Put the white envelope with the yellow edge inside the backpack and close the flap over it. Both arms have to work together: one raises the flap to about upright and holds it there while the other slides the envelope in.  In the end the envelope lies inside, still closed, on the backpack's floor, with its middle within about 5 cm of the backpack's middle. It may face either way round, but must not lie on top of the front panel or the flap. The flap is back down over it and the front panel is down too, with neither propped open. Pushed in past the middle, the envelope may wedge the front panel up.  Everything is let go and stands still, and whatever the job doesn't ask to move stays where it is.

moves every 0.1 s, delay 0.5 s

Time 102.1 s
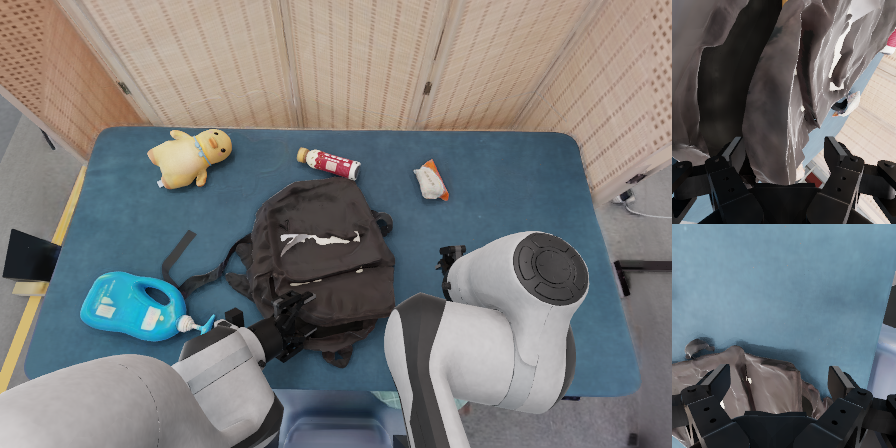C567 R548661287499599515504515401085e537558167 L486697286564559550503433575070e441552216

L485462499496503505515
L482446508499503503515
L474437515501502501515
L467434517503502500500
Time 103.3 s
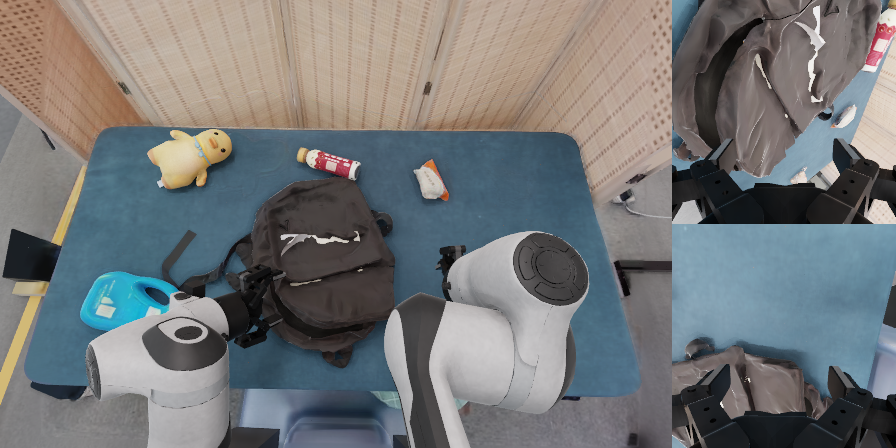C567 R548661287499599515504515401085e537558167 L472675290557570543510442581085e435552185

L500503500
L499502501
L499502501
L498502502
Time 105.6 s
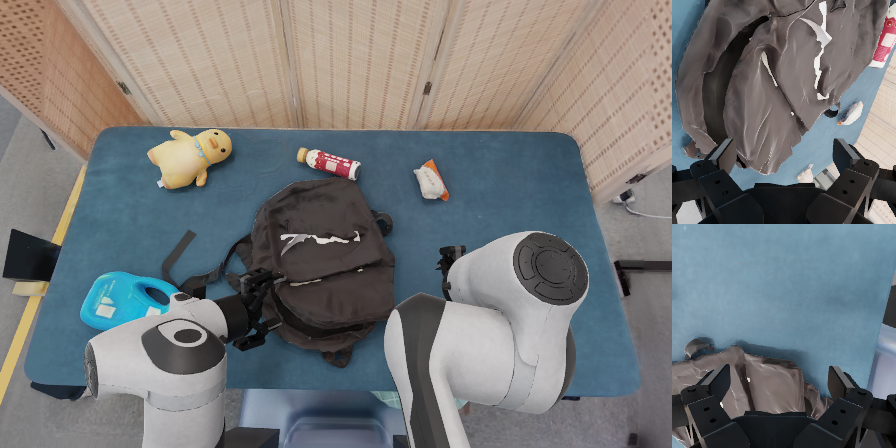C567 R548661287499599514504514401085e537558167 L472676289558571540513443581085e435552184

done
